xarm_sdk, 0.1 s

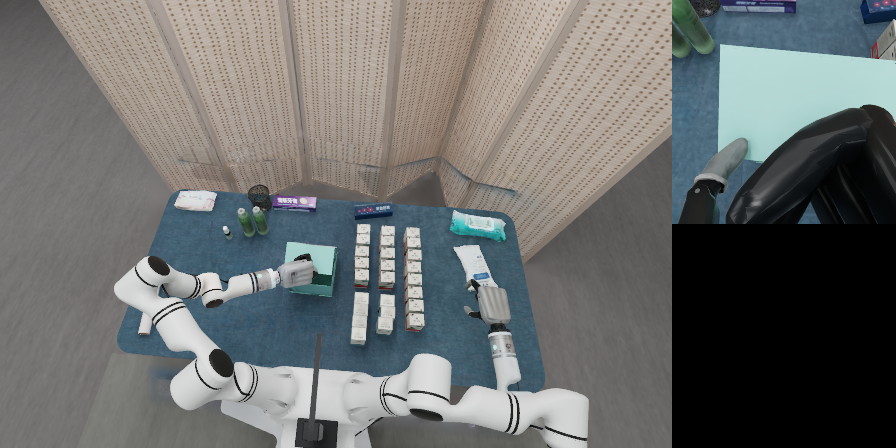R 301 -421 262, 36 58 -73, 90 0 44, 52, tips -22 92 128, -32 139 135, -30 88 80, -45 93 66, -61 88 57. L 385 107 219, 59 5 -81, 6 -100 -1, 59, tips -4 82 135, 11 136 145, 18 90 83, 33 90 74, 51 91 69. Camera -86 -44 1317, 50 4 -86, 7 -100 0
right.set_servo_cartesian([300.9, -420.7, 261.8, 148.6, -31.3, 107.4])
right.set_gripper_position(429)
right.move_thumb(-22.2, 91.6, 128.1)
right.move_index(-31.6, 139.0, 135.3)
right.move_middle(-29.7, 87.6, 79.5)
right.move_ring(-45.5, 92.7, 66.1)
right.move_little(-60.6, 87.8, 57.2)
left.set_servo_cartesian([385.2, 106.6, 219.1, -179.0, -36.0, 2.7])
left.set_gripper_position(475)
left.move_thumb(-3.8, 81.6, 135.2)
left.move_index(10.9, 135.5, 144.6)
left.move_middle(18.2, 90.1, 83.3)
left.move_ring(33.0, 89.8, 73.7)
left.move_little(51.2, 90.9, 69.2)

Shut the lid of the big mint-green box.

right.set_servo_cartesian([300.9, -420.7, 261.8, 148.6, -31.3, 107.5])
right.set_gripper_position(483)
right.move_thumb(-22.1, 91.8, 127.9)
right.move_index(-31.6, 138.5, 135.3)
left.set_servo_cartesian([361.4, 108.9, 183.2, -179.6, -36.5, 4.1])
left.set_gripper_position(477)
left.move_thumb(-3.9, 82.4, 134.6)
left.move_index(10.9, 135.4, 144.6)
left.move_middle(18.1, 90.1, 83.2)
left.move_ring(33.1, 89.8, 73.7)
